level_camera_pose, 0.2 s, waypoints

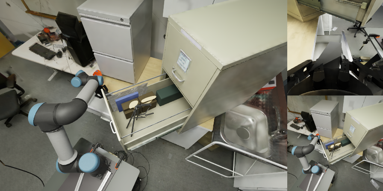R -329 1005 658, 70 60 -38, -48 0 -88, 36. Camera 1114, -1 83 55, 100 1 0
R418751414570560462452500412036

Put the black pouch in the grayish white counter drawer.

R418768415575555462455500411000
